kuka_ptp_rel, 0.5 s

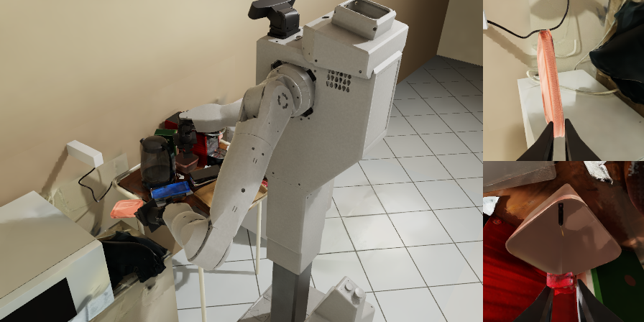R joints -36 -18 53 66 76 9 75, 671 -105 113, 29 -23 -93, 64 77 1, 20. L joints -29 59 -18 -110 -32 29 -10, 441 385 176, 91 4 -41, -41 -2 -91, 10. Torso joints -157. Base. Head -12 65. Camera -685 1224 1337, 50 -65 -56, -79 -61 0

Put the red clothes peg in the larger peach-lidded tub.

R: PTP_REL {A1 -0.25, A2 0.46, A3 0.05, A4 -1.40, A5 0.00, A6 0.32, A7 -0.50}
R: GRIP(0.0)
L: GRIP(0.0)
